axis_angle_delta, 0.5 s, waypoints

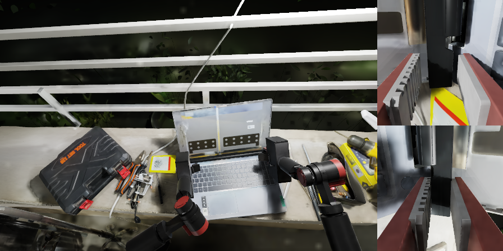R 626 -148 44, 60 11 -79, 78 15 61, 12. L 562 173 42, 69 14 -71, -70 -13 -70, 24. Camera 255 42 844, 51 15 -85, 10 -99 -11

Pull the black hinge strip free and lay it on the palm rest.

right position: 0.0 0.0 0.0; rotation: -0.16 0.02 0.99 0.1; gripper: 0.0
left position: 0.4 0.1 0.1; rotation: 0.20 -0.98 0.00 2.1; gripper: 0.0
